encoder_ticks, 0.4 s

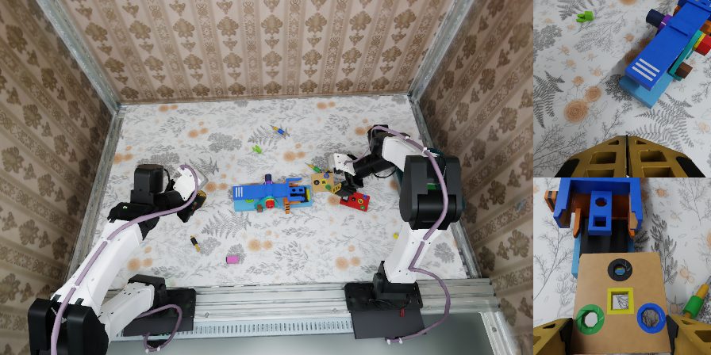R joints -5 109 68 -51 -48 -97, 332 -198 79, 2 74 -67, 100 3 7, 60. L joints -13 58 37 -26 27 28, 261 180 150, 50 -56 -67, -75 -67 0, 0. Camera -138 -9 939, 49 1 -87, -3 -100 -2
1990,3287,2827,1470,1501,943,60,1900,2710,2464,1748,2360,2367,0

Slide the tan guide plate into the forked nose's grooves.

2014,3278,2792,1484,1463,983,46,1900,2710,2464,1748,2360,2367,0
